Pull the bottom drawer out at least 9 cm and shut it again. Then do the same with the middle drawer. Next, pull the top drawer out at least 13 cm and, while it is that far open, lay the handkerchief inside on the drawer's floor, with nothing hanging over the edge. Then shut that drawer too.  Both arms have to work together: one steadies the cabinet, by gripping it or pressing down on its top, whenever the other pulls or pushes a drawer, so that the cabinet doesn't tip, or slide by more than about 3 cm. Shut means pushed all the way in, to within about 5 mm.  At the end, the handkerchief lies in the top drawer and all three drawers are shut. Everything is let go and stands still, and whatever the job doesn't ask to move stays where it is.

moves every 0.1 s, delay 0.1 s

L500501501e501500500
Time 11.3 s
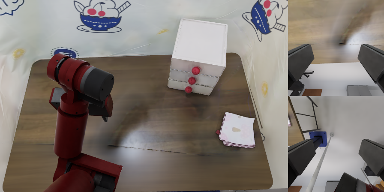C565 R673650276501600501600499498078e699632246 L454661303498600499600502494078e451640259

L502504504501498500500e502502498
L504509508503495501500e504504496
L504514512504492501500e506506494
L505518515504491501500e509507493
L505521518506489502500e511508492
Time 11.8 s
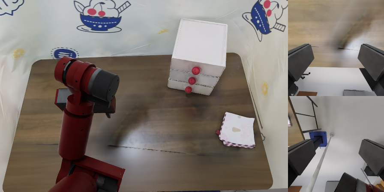C565 R673650276501600501600499498078e699632246 L456666308497600504600503504078e453641257

L505524520507488503500e512509490
L504526521508489504500e513509488
L503527522509489505500e515510487
L503528523510489506500e517510485
L504527522511491507500e517510484
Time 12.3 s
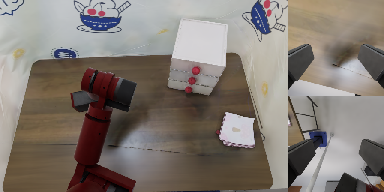C565 R673650276501600501600499498078e699632246 L457679320487597519596508527078e460646251

L505525523513493508500e518510483
L507523523514495508500e519509481
L511521522514497508500e519508481
L517517521515500507500e519507481
L524514520515504507500e520506480
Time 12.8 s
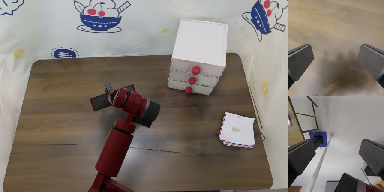C565 R673650276501600501600499498078e699632246 L461690334471585543591511540078e469651241

L531512519514507506500e520505480
L540510517514509505500e520504481
L548508512513511503500e519503480
L557507509512514502500e518502480
L561506504511515501500e517501482
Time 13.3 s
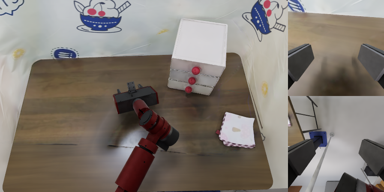C565 R673650276501600501600499498078e699632246 L482694344474566570596509527078e479653231

L566506500510517499500e516500482
L566506495508517498500e515499484
L566505491506516498500e514499486
L563504488505516497500e512498488
L558503486504515497500e511498489
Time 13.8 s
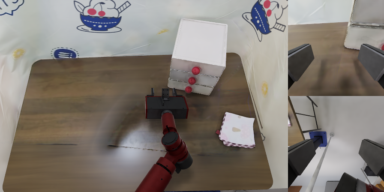C565 R673650276501600501600499498078e699632246 L518696342500553585600504497078e486653222

L549504485502512497500e509498491
L541503486502510497500e507498493
L529502489501507498500e505499495
L516502493500504499500e503499497
L506500498e501500499
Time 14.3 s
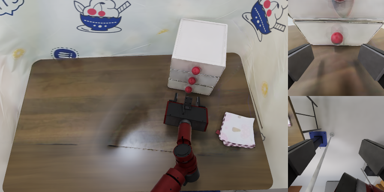C565 R673650276501600501600499498078e699632246 L539697335519549585598500478078e490652218

hold
hold
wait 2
R500500500500500500460
R500500500500500500460
R500500500500500500460
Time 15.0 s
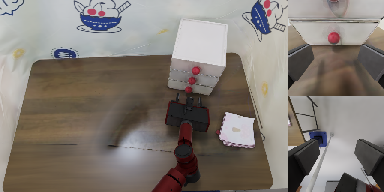C565 R673650276501600501600499498053e699632246 L540697335520549585597499478078e490652218

R500500500500500500472
R500500500500500500485
R500500500500500500494
hold
hold
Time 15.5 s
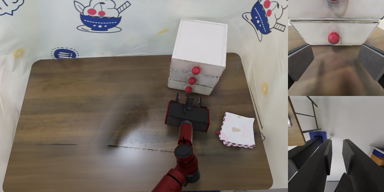C565 R673650276501600501600499498017e699632246 L540697335520549585597499478078e490652218

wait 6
R499501500e500500500
R498505500498501500500e500501499
R496511500496503500500e501501497
R494517500495505500500e502502496
R494522499493507499500e502502494
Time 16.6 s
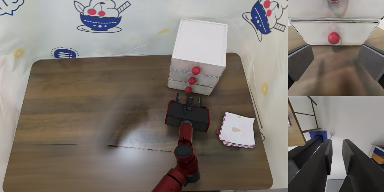C565 R672653277500600498600499495017e699633245 L540697335520549585597499478078e490652218

R494528497491508498500e502503494
R494536496490510497500e502504492
R495543494490512496500e503504491
R498549491489513495500e503504489
R503556487489514493500e503505489
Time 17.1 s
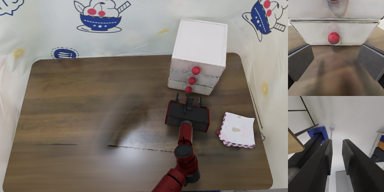C565 R668672275502598481597493477017e700634241 L540697335520549585597499478078e490652218

R509561482489515491500e503505488
R517567477489515488500e503505487
R526572471491515485500e503506486
R535573464492515483500e503506484
R547574457493514481500e503506483
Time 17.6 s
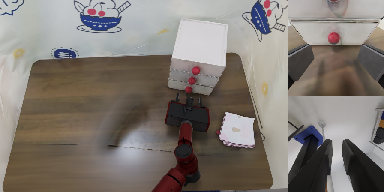C565 R676707264513591462583469453017e701637234 L540697335520549585597499478078e490652218

R560571451495512479500e503506482
R573564444497510477500e504506481
R585556441499507475500e503506480
R595544440500503474500e502506480
R603530442502499475500e503506479
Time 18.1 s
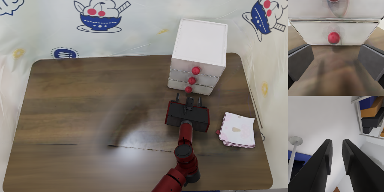C565 R712742236540578452552438442017e702640225 L540697335520549585597499478078e490652218

R609516446503494476500e503505477
R610501454503491477500e502505477
R608487465503487479500e501505477
R603476477502483481500e502504476
R594469490502481485500e502503476
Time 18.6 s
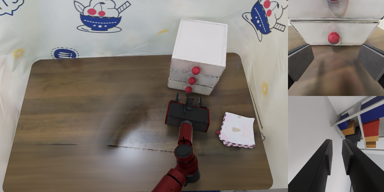C565 R769745213576557467532424443016e703642212 L540697335520549585597499478078e490652218

R582463505501478488500e504501474
R568462515499476491500e504500474
R551466524497476495500e504499476
R536470532495475498500e503499475
R519477535493476500500e503497475
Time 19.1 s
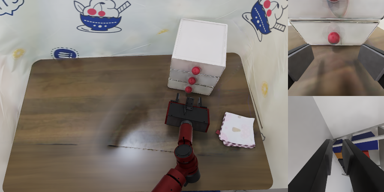C565 R806728220590544504542419459016e705643199 L540697335520549585597499478078e490652218

R505485535491476502500e505496476
R491493534489477504500e505494476
R480501529487479505500e505493477
R472508522486480506500e505492478
R467512514485482506500e505491479
